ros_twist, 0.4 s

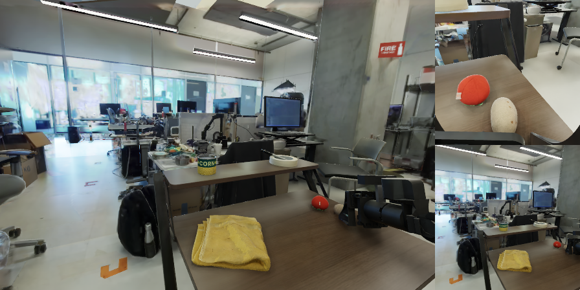R 704 -164 11, 89 -35 -29, -37 -93 0, 60. Camera 361 471 342, 90 -40 -18, -40 -92 3

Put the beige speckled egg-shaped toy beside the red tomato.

twist: {linear: {x: -0.088, y: 0.018, z: 0.002}, angular: {x: 0.10, y: 0.30, z: 0.12}}
gripper: {position: 0.059}
